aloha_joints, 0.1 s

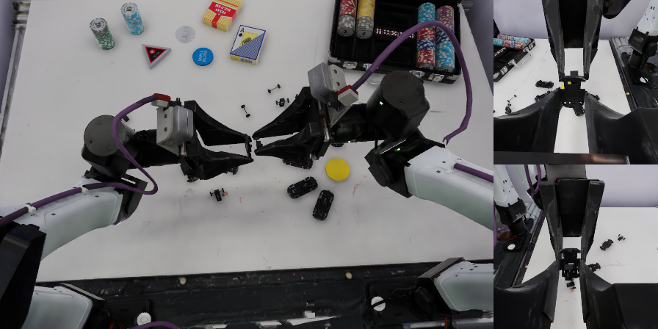R joints 26 82 38 48 -66 4, 243 -14 234, -4 100 4, 100 4 -1, 28. L joints -26 88 31 70 63 -12, 244 18 211, 1 -100 10, -100 -1 -1, 28. Camera -24 28 803, 37 -2 -93, -7 -100 0
[-0.450, 1.539, 0.544, 1.227, 1.100, -0.204, 0.35, 0.446, 1.435, 0.670, 0.840, -1.154, 0.077, 0.34]

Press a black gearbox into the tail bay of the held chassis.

[-0.451, 1.537, 0.543, 1.218, 1.099, -0.201, 0.00, 0.447, 1.434, 0.677, 0.833, -1.146, 0.068, 0.00]
